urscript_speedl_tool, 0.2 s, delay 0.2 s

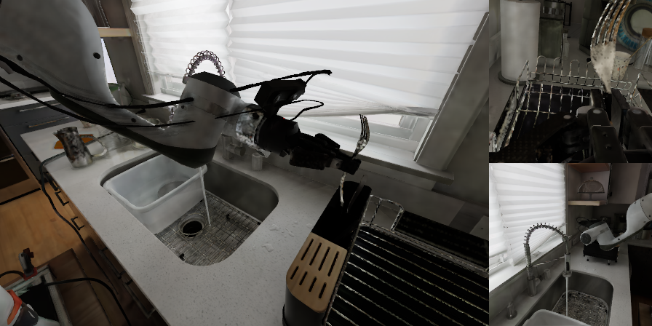R 174 186 291, 78 12 -62, -61 -11 -79, 7. Camera 479, -1 52 85, 100 2 0

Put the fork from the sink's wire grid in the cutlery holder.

speedl(in_tool([-0.085, -0.010, 0.007, -0.01, 0.01, 0.01]), a=5)
rq_move(255)
